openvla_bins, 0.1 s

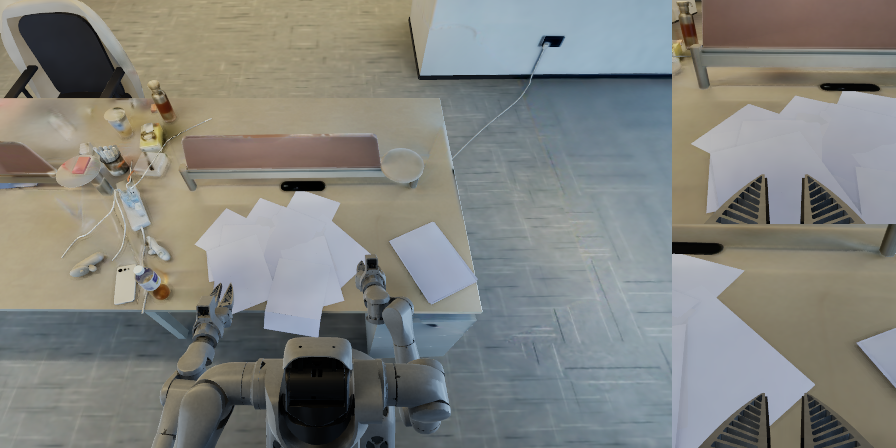R 115 149 1432, -2 -26 97, 100 -4 1, 26. L -370 212 1280, -1 -50 87, 100 -2 0, 26. Camera 1385, -1 -53 -85

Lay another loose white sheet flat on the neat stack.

107 136 126 127 131 134 57 128 128 128 128 128 128 58
